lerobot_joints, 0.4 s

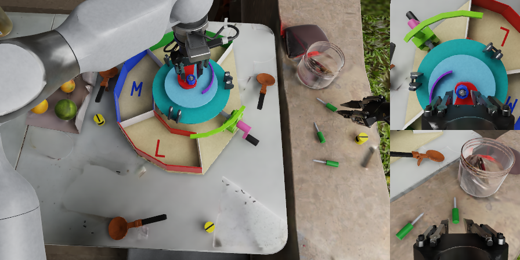R joints -117 -21 53 75 72 -3 -46, 541 -429 42, 42 48 -77, 76 -65 1, 28. L joints 126 83 -88 -63 -29 -27 75, 568 0 140, -1 -1 -100, -30 95 0, 33. Camera 122 -27 896, 37 1 -93, 4 -100 0
{"right_j1.pos": -117.4, "right_j2.pos": -20.9, "right_j3.pos": 53.4, "right_j4.pos": 74.5, "right_j5.pos": 71.8, "right_j6.pos": -2.7, "right_j7.pos": -46.1, "right_grip.pos": 31, "left_j1.pos": 126.1, "left_j2.pos": 82.9, "left_j3.pos": -87.8, "left_j4.pos": -63.3, "left_j5.pos": -29.1, "left_j6.pos": -27.2, "left_j7.pos": 74.7, "left_grip.pos": 38}

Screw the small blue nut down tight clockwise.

{"right_j1.pos": -117.4, "right_j2.pos": -20.9, "right_j3.pos": 53.4, "right_j4.pos": 74.5, "right_j5.pos": 71.8, "right_j6.pos": -2.7, "right_j7.pos": -46.1, "right_grip.pos": 30, "left_j1.pos": 124.7, "left_j2.pos": 83.6, "left_j3.pos": -85.6, "left_j4.pos": -63.8, "left_j5.pos": -43.2, "left_j6.pos": 18.7, "left_j7.pos": 74.4, "left_grip.pos": 38}
